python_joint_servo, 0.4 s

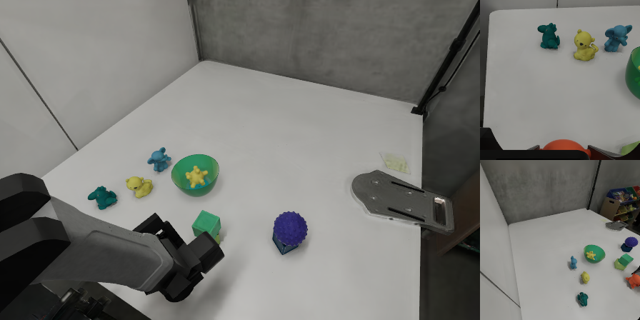R joints -21 126 57 -18 -60 -93, 354 -1 77, 33 80 -50, 94 -33 9, 57. Camera 224 -302 668, 61 33 -72, 45 -89 -3
arm.servo_j([-0.363, 2.208, 0.998, -0.315, -1.049, -1.625])
arm.gripper.move(0.057)

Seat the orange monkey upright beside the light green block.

arm.servo_j([-0.358, 2.231, 1.006, -0.274, -1.078, -1.629])
arm.gripper.move(0.047)
